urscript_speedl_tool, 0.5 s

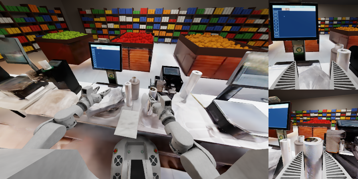R 144 431 430, -12 21 97, 99 0 12, 51. L -245 446 513, 23 24 94, 97 0 -24, 95. Base. Camera 775, 0 66 75, 100 -1 0

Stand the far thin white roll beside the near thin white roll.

speedl(in_tool([-0.016, -0.072, 0.115, 0.15, 0.00, -0.06]), a=5) # right
rq_move(231) # right
speedl(in_tool([0.000, 0.000, 0.000, 0.00, 0.00, 0.00]), a=5) # left
rq_move(51) # left
set_base([0.000, 0.000, 0.000])
